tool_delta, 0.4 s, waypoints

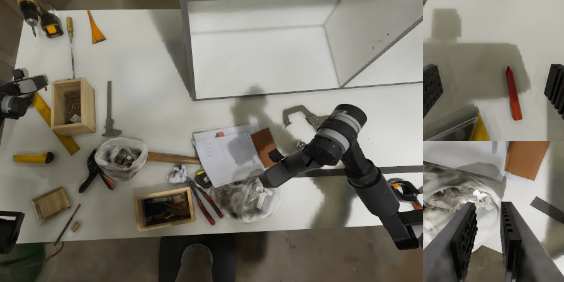R 207 677 85, 0 100 0, 85 -1 52, 17. L -656 830 444, -17 77 62, 96 -1 28, 77. Camera 870, 3 97 25, 100 -3 0

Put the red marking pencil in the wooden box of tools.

R500500500500500500499 L488494519498500502499
